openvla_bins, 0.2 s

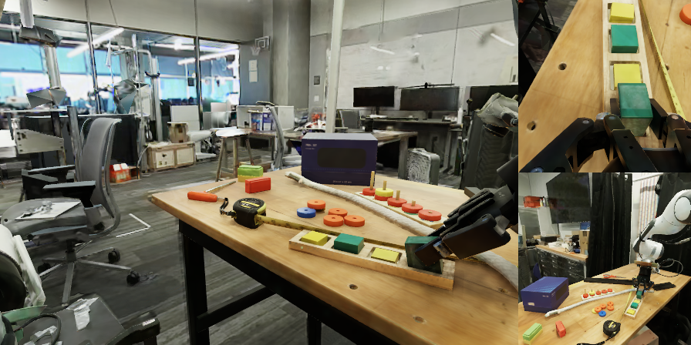R 214 95 413, -59 60 53, 54 -19 82, 27. Camera 220, -1 -98 -21

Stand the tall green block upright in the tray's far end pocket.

129 129 128 133 126 136 0
